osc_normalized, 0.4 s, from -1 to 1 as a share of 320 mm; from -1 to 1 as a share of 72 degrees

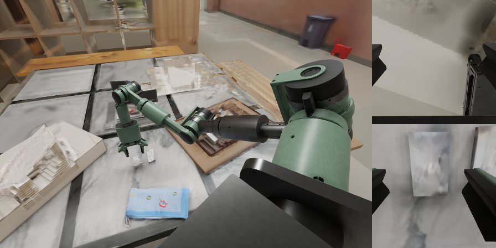R 689 -259 66, 0 -1 -100, -43 -90 1, 62. L 496 440 173, 0 -1 -100, -2 -100 1, 75. Base. Head -44 40. Camera 87 -40 757, 55 -53 -65, -69 -72 0

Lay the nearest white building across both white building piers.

[-0.039, -0.170, 0.002, 0.038, 0.020, 0.035, -0.69, 0.000, 0.000, 0.000, 0.000, 0.000, 0.000, -1.00, 0.000, 0.000, 0.002, 0.000, 0.000]
